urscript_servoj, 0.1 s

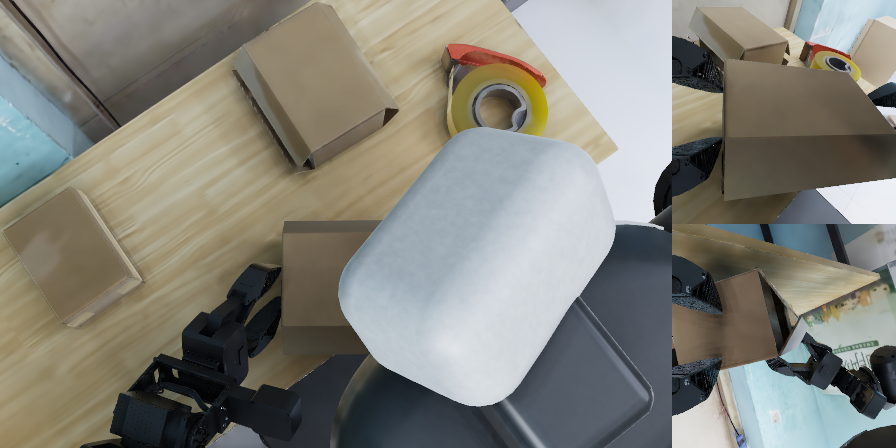R joints 56 -32 10 -111 85 -28 -39, 119 -61 110, 64 76 -3, 25 -17 95, 45. L joints 36 34 6 -128 -40 -36 -53, 230 98 115, 23 -72 -66, -60 43 -68, 45. Camera 107 97 1159, 13 -10 -99, -60 -80 0
servoj([0.9857, -0.5630, 0.1771, -1.9440, 1.4807, -0.4878, -0.6867]) # right
rq_move(131) # right
servoj([0.6270, 0.5992, 0.1051, -2.2417, -0.7011, -0.6207, -0.9245]) # left
rq_move(131) # left

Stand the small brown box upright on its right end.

servoj([0.9766, -0.6535, 0.1177, -2.0204, 1.2228, -0.6079, -0.4887]) # right
rq_move(135) # right
servoj([0.5909, 0.6158, 0.0786, -2.3213, -0.5012, -0.4281, -1.1437]) # left
rq_move(133) # left
